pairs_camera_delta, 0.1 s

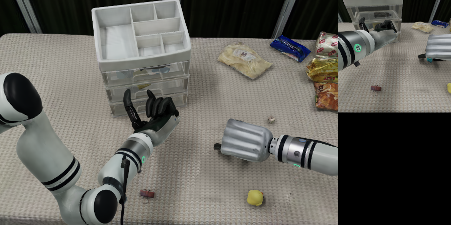R 169 90 798, 1 45 89, -99 -15 8, 38, tips -24 99 116, -41 131 138, -36 84 80, -50 86 65, -64 81 48. L -72 -45 740, -50 -78 37, 63 -3 77, 64, tips -1 88 130, 15 140 148, 18 85 84, 34 85 74, 52 85 66. Camera 712, 1 -57 -82

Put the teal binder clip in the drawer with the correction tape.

R: rotation rx=+0.0 ry=+0.0 rz=-0.1 grip=-2 | L: position x=+2 y=+2 z=-20 rotation rx=-0.1 ry=+0.9 rz=+1.3 grip=+6 thumb thumb_x=+0 thumb_y=+0 thumb_z=-1 index index_x=+0 index_y=-1 index_z=+0
